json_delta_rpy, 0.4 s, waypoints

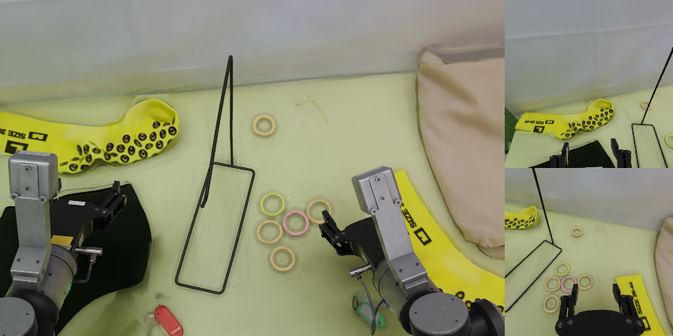R 422 -133 109, 73 19 -66, 26 -97 0, 57. L 464 218 164, 80 -12 -59, -16 -99 -1, 70. Camera 172 21 983, 35 -3 -94, -8 -100 0

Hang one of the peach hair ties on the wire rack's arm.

{"right": {"position": {"x": -41.9, "y": 91.5, "z": -67.4}, "rotation": {"roll": -0.5, "pitch": 3.7, "yaw": 6.6}, "grip": 0.79}}
